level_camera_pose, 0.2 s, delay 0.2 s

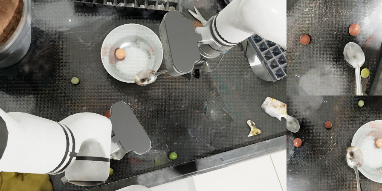R 94 715 212, -24 97 -1, -20 -4 98, 10. L -94 789 -2, -10 99 -5, 53 1 -85, 13. Camera 873, 2 98 20, 100 -2 0
R523679303476597499480496598010 L476697250490599495553501415013

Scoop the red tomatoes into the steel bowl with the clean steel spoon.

R529684290468595494467494594000 L476697249490599495553501415000
